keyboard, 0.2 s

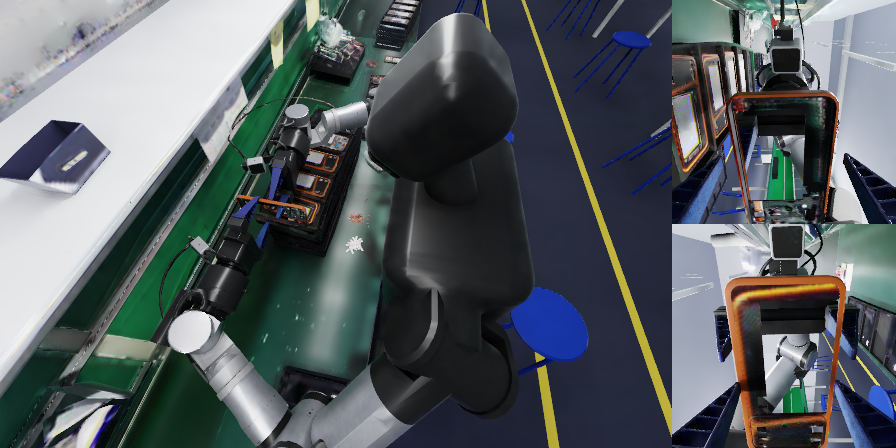R -150 511 356, -22 -1 -98, -1 100 -1, 78. L -179 511 339, 22 1 98, 0 -100 1, 102. Camera 884, 0 86 52, 100 0 0

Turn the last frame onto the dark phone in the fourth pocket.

R> s1 x41
